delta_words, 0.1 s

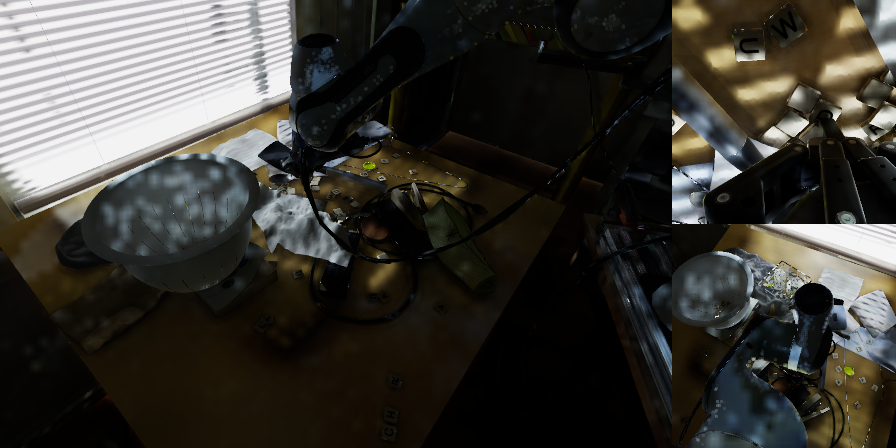R -69 525 749, -11 98 17, -84 0 -54, 0. Camera 542, 1 66 75, 100 -1 0

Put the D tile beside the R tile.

R right 4 down 3 near 4 tipaway 0 open 1
